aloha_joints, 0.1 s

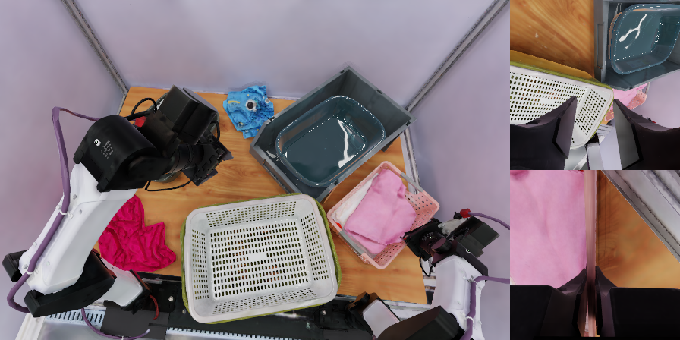R joints -45 71 39 -28 -16 9, 221 -453 59, 52 -15 -84, -68 -66 -31, 5. L joints -39 97 128 -89 -13 -83, 281 80 341, 53 -16 -83, 59 -64 50, 45. Camera 39 -11 831, 42 2 -91, 8 -100 1
[-0.685, 1.694, 2.242, -1.557, -0.221, -1.444, 0.51, -0.784, 1.240, 0.678, -0.486, -0.271, 0.160, 0.06]

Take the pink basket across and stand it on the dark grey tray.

[-0.685, 1.694, 2.242, -1.557, -0.221, -1.444, 0.51, -0.791, 1.171, 0.989, -0.815, -0.337, 0.172, 0.00]
